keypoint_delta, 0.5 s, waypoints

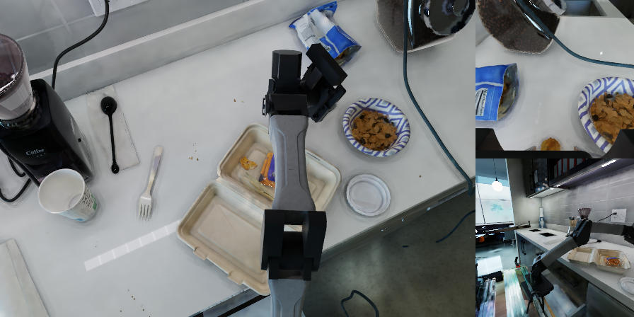R 207 738 484, 78 42 46, 50 1 -86, 46. Camera 776, 0 91 41, 100 0 0

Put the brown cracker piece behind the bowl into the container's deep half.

R506523508493506504499507498
